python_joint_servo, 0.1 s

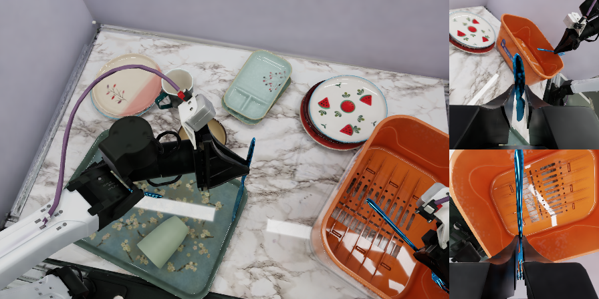R joints -21 73 78 -82 -26 -68, 226 -339 216, 34 35 -87, 76 -65 4, 6. L joints -31 81 54 21 36 -29, 306 -2 261, 39 -91 -10, -76 -38 53, 17. Camera 141 -10 751, 35 8 -93, 21 -98 -1
right.servo_j([-0.375, 1.280, 1.368, -1.433, -0.462, -1.183])
right.gripper.move(0.006)
left.servo_j([-0.543, 1.414, 0.941, 0.364, 0.630, -0.500])
left.gripper.move(0.017)

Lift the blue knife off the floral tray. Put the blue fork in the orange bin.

right.servo_j([-0.372, 1.269, 1.384, -1.447, -0.492, -1.191])
right.gripper.move(0.000)
left.servo_j([-0.546, 1.418, 0.948, 0.352, 0.621, -0.498])
left.gripper.move(0.000)
